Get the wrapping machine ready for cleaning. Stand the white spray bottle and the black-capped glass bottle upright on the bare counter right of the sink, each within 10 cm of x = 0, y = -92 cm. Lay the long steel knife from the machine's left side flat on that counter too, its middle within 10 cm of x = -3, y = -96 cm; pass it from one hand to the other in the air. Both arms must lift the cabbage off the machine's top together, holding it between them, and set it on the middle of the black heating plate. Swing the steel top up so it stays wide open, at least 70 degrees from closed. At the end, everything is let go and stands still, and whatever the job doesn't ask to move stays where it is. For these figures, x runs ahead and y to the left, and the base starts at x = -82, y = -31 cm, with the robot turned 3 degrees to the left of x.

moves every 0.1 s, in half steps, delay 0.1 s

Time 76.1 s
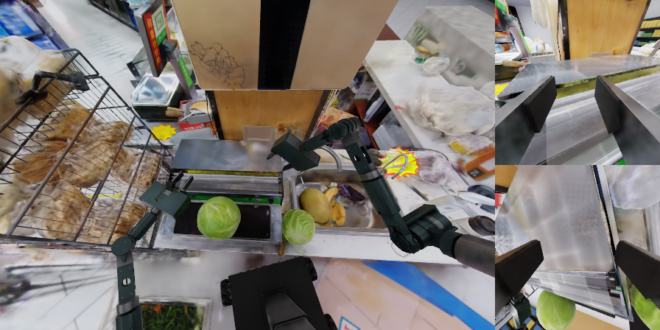C559 R530653341457588520579548461079e607625264 L438652328541517589591500458042e440649183 E500547

R495476503
R495476503
R495478503
R496478501
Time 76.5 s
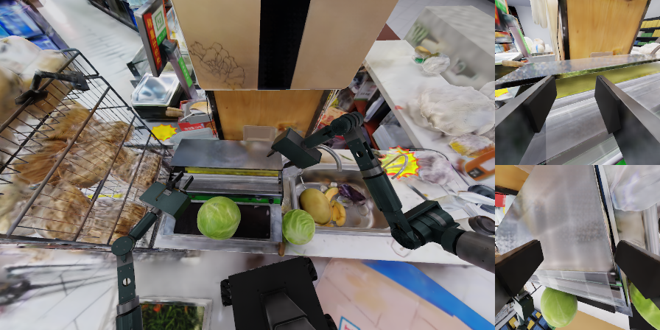C559 R530649342457588521579547462079e607623266 L438652328541517589591500458042e440649183 E500547

R496476501
R495476503e509488516
R496486501e510492512
R498494502
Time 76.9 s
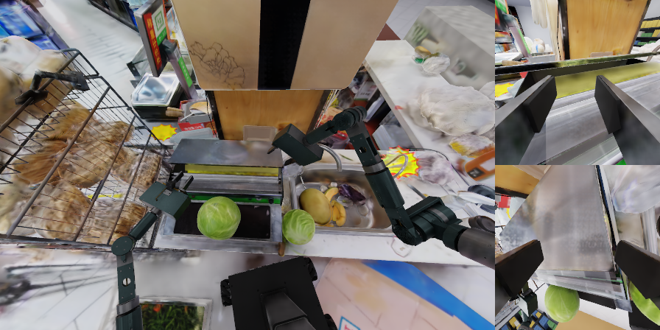C559 R531645343457588521579548462079e608622268 L438652328541517589591500458042e440649183 E500547

R496496499
R496496499
R496498499
R494498499
R494496499
R496496499
R496498499
R496498499
R496496499
R494496499
R494498499
R496498499 L498504508
R496496499 L501512516
R494496499 L501516533
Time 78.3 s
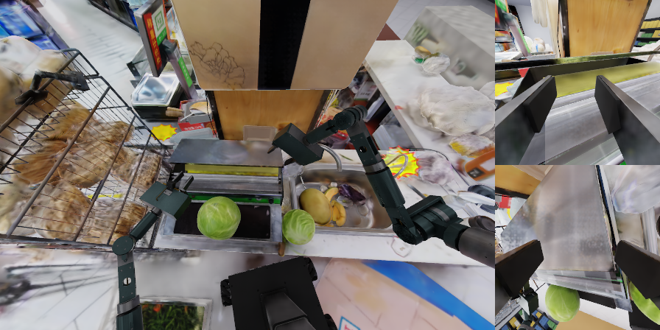C559 R531645343457588521579548462079e608621268 L439653329541517589591499458042e439648184 E500547

R496498499 L502512547e472490535
R496498499 L503504554e469486540
R494496499 L503500554
R496496499 L502490547
